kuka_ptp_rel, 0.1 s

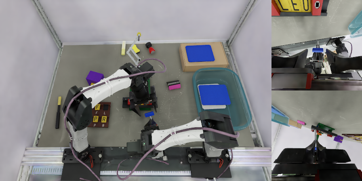R joints 91 99 62 -64 44 -99, 137 -38 110, 68 -13 -72, -15 94 -31, 7. L joints -47 108 93 -69 20 -55, 181 -15 145, -19 -30 -93, 14 -95 28, 74. Camera -167 8 959, 49 4 -87, 1 -100 -4

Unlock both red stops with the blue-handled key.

R: GRIP(0.0)
L: PTP_REL {A1 -0.17, A2 0.09, A3 -0.18, A4 0.28, A5 -0.03, A6 0.00}
L: GRIP(74.6)
